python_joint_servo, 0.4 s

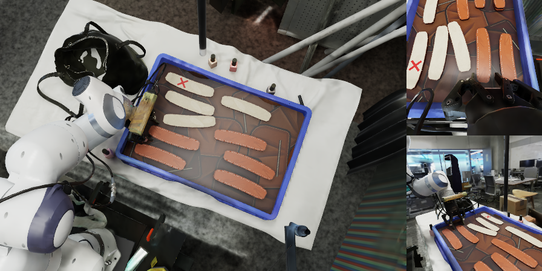R joints -4 6 7 -143 -47 137 -48, 444 -61 75, 0 -50 -87, -100 1 0, 62. Camera 229 -324 1272, 21 7 -97, 33 -95 0
arm.servo_j([-0.061, 0.106, 0.118, -2.504, -0.822, 2.397, -0.840])
arm.gripper.move(0.062)

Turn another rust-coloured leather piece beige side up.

arm.servo_j([-0.061, 0.117, 0.118, -2.493, -0.823, 2.394, -0.839])
